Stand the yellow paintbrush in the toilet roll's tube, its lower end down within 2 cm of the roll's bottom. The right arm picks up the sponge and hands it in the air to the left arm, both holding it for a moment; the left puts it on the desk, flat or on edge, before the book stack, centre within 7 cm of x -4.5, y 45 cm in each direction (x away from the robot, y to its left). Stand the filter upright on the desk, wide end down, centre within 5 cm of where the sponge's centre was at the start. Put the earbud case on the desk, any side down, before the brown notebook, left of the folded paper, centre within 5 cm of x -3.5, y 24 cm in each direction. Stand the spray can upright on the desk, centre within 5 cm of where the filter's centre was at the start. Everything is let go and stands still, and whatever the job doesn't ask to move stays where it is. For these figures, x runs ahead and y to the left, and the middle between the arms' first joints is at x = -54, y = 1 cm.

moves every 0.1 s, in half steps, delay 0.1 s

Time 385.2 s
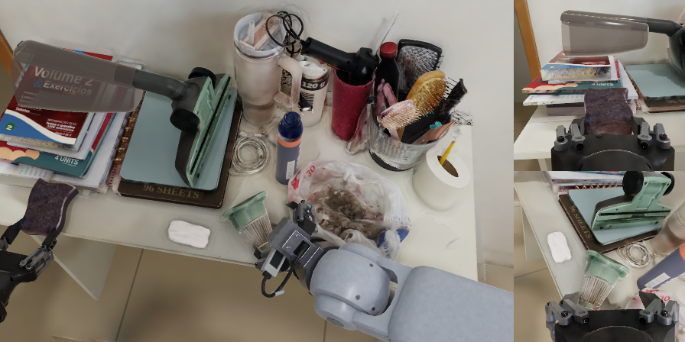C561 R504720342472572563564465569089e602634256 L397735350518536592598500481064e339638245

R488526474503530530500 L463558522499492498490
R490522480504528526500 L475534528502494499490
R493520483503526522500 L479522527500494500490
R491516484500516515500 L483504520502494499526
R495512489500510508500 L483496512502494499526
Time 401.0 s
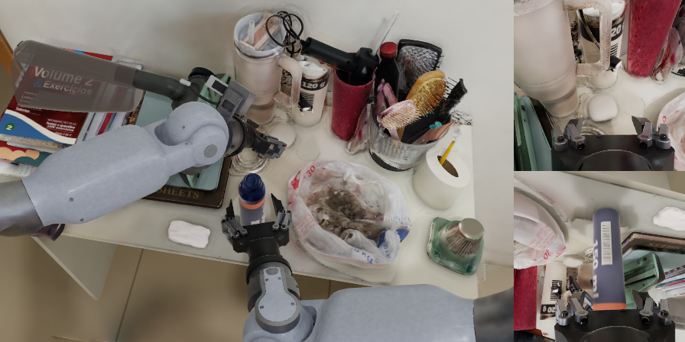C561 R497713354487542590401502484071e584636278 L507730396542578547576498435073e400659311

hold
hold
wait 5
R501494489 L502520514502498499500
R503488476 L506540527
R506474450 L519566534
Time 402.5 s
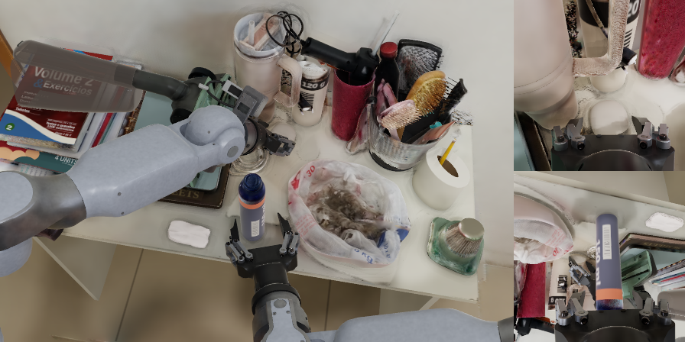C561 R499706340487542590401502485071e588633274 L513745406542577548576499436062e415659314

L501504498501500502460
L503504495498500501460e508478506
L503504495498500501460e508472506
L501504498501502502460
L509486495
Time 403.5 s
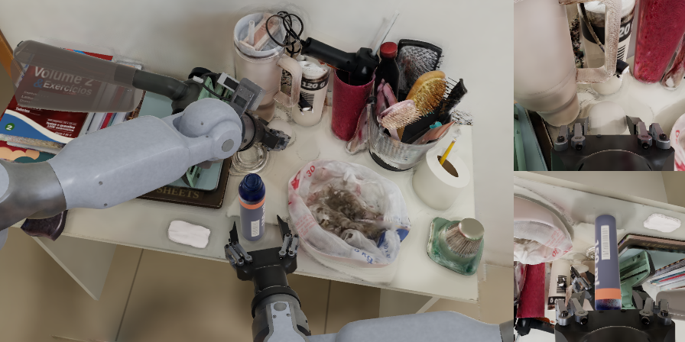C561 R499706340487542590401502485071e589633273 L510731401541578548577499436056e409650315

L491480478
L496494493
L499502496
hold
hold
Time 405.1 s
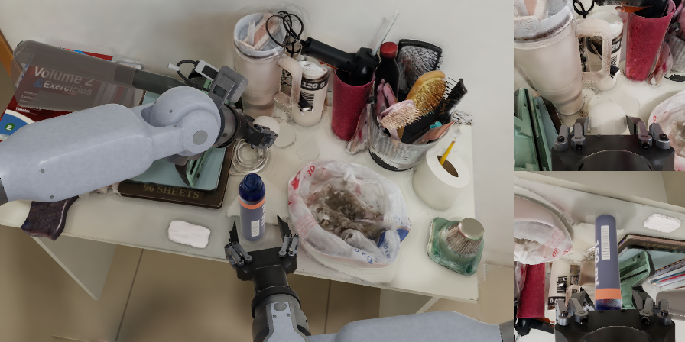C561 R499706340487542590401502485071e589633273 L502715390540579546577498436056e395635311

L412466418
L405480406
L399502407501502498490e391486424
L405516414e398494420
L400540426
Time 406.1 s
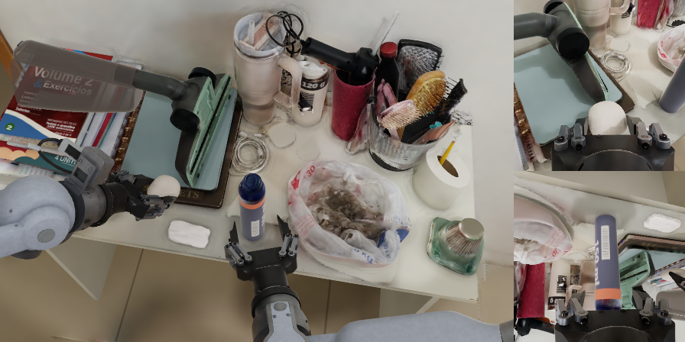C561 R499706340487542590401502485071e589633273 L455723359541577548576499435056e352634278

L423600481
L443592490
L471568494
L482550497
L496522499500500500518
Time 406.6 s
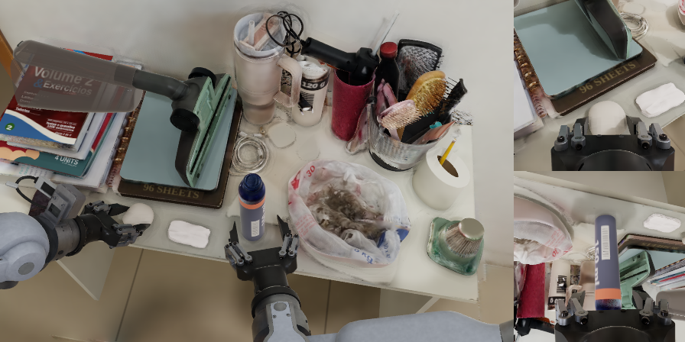C561 R499706340487542590401502485071e589633273 L441743356541578547577498436056e348638272

L496510499500500500518
L496504501500500500515
L494504502500500500505
L494504502
L494504500
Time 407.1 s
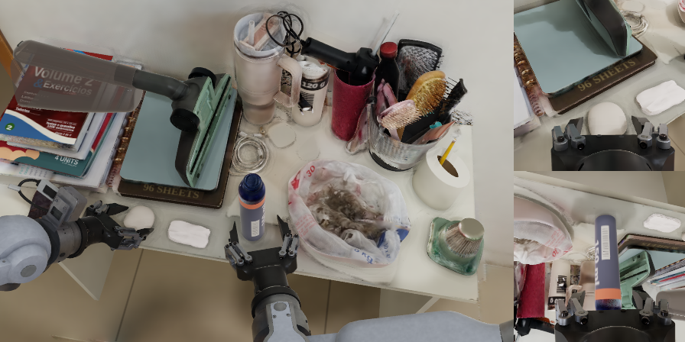C561 R499706340487542590401502485071e589633273 L442745356542578547576498435072e348639272

L496502499
hold
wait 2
L494488494
L487474485
L481442470
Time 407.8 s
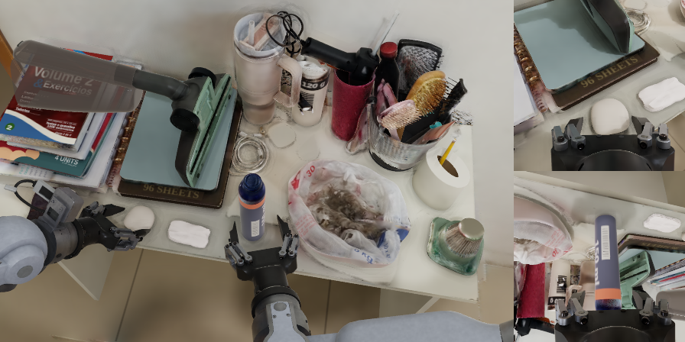C561 R499706340487542590401502485071e589633273 L439743355541578547577499436072e346639268

L473418460
L482426470
L494446481
L501472489
L504486499
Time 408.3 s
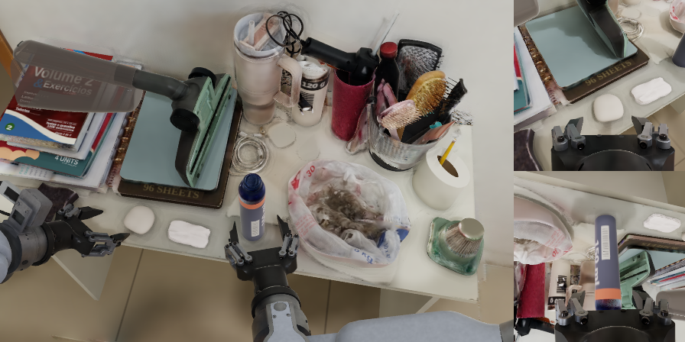C561 R499706340487542590401502485071e589633273 L433731348541578547577498436072e341638255

L504494501
L504494501
L504496499
hold
hold
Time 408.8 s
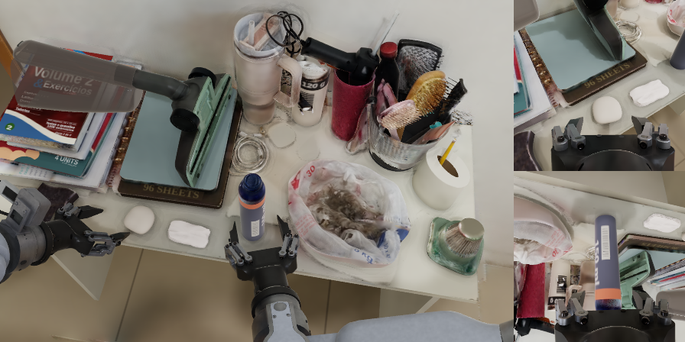C561 R499706340487542590401502485071e589633273 L434730348542578547576498435072e341638254

hold
hold
hold
hold
hold
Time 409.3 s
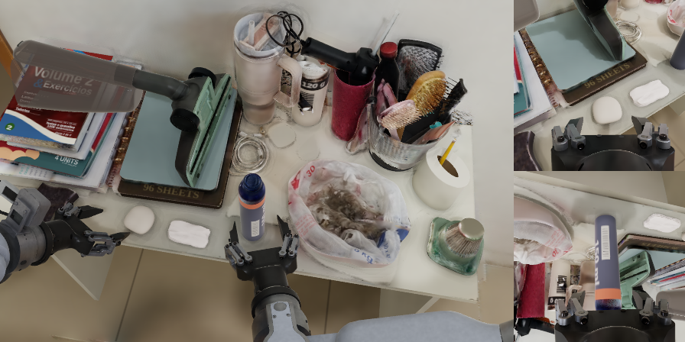C561 R499706340487542590401502485071e589633273 L434730348541578547576498436072e341638254

hold
hold
hold
hold
hold
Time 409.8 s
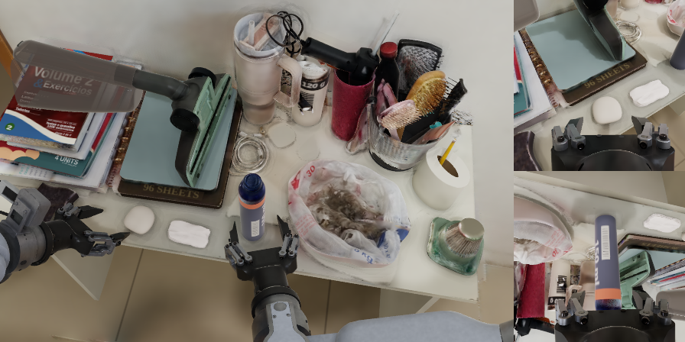C561 R499706340487542590401502485071e589633273 L434730348541578547576498436072e341638254

hold
hold
hold
hold
hold
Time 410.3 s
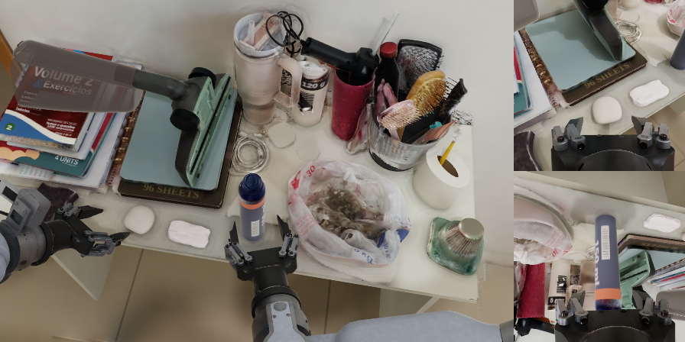C561 R499706340487542590401502485071e589633273 L434730348541578547576498436072e341638254

done
